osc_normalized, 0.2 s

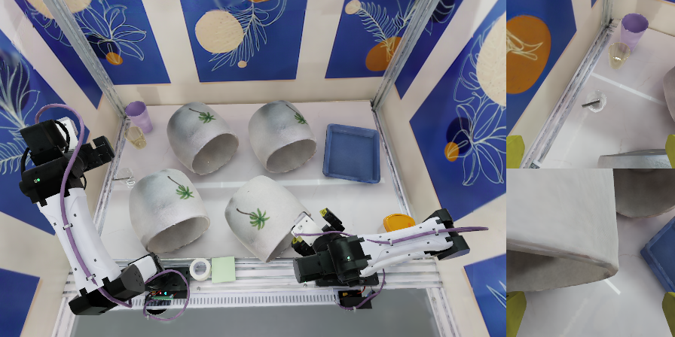R 118 -182 175, 78 16 -60, 52 -70 49, 93. L 258 428 383, 67 32 -67, 44 -90 0, 93. Camera -153 -22 988, 50 1 -86, -2 -100 -2

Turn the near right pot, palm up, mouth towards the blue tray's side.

[-0.004, 0.006, -0.001, -0.001, 0.001, 0.008, -1.00, 0.000, 0.000, 0.000, 0.000, 0.000, 0.000, -1.00]
